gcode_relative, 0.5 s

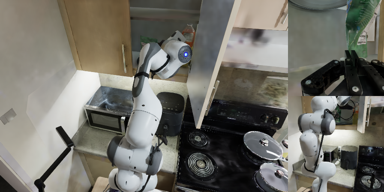R 544 -31 860, 87 44 -24, -45 89 1, 7. Camera -416 -141 1236, 77 15 -62, 19 -98 0

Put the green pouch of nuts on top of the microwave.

G91 G1 X-82.2 Y69.1 Z-65.7 A-0.8 B6.6 C11.6 S0.0
